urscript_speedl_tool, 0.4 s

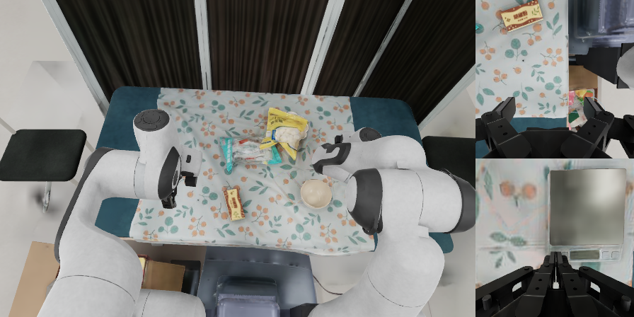R 410 1075 558, 1 98 17, 100 0 -6, 1. L -169 819 353, -2 100 -4, -9 -4 -100, 85. Camera 1113, 1 87 49, 100 -1 0

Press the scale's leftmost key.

speedl(in_tool([-0.008, -0.010, 0.008, 0.00, 0.00, 0.00]), a=5) # right
rq_move(255) # right
speedl(in_tool([0.000, 0.000, 0.000, 0.00, 0.00, 0.00]), a=5) # left
rq_move(0) # left
